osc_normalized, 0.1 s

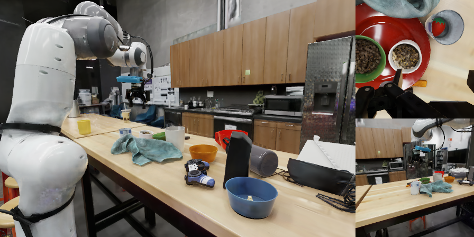R 579 248 206, -3 10 -99, -9 99 10, 88. Camera -168 -470 295, 84 51 -15, 52 -86 -4

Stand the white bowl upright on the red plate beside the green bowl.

done
